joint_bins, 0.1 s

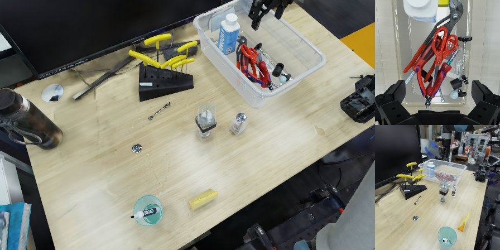R joints -215 -65 81 -105 -90 -27, 613 -268 206, 0 0 -100, -13 -99 0, 83. Camera 292 305 715, 35 -29 -89, -64 -77 -1

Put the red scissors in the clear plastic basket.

127 126 129 129 128 127 250
